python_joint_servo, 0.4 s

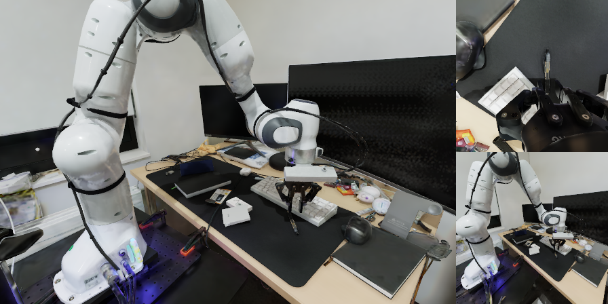R joints -36 20 -4 -129 3 148 -76, 411 -346 58, -2 2 -100, -53 85 3, 30. Camera -225 -551 489, 76 56 -33, 58 -81 -4
arm.servo_j([-0.626, 0.348, -0.071, -2.247, 0.059, 2.588, -1.320])
arm.gripper.move(0.030)

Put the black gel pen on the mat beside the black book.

arm.servo_j([-0.637, 0.368, -0.059, -2.269, 0.070, 2.658, -1.359])
